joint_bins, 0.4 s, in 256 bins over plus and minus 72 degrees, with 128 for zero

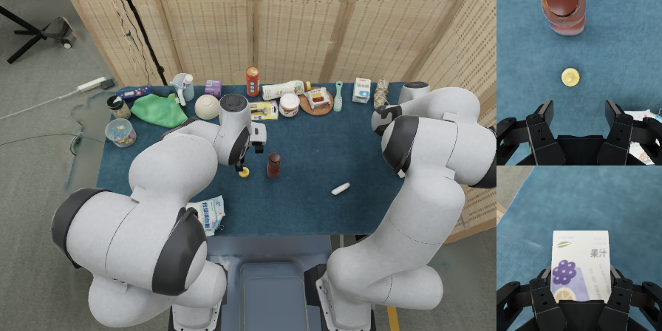R joints -11 29 -14 -117 -17 127 100, 441 -529 56, -40 -19 -89, -40 92 -2, 59. L joints -10 -8 -10 -150 -2 141 26, 403 102 167, 0 0 -100, -100 -2 0, 62. Camera -45 53 1088, 42 2 -91, 0 -100 -2

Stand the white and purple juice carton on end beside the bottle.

126 105 134 99 139 155 106 56 128 128 128 128 128 128 128 187
